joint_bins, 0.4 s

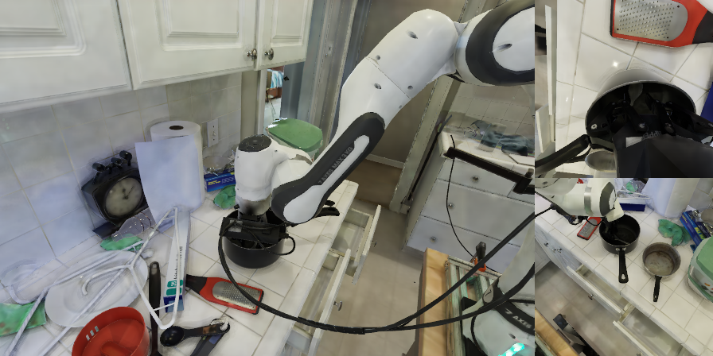R joints -4 30 13 -117 -27 147 99, 594 85 35, 5 -12 -99, 92 40 0, 39. Camera 315 551 585, 40 -76 -51, -86 -50 7

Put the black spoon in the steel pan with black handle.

127 129 129 129 129 126 126 136
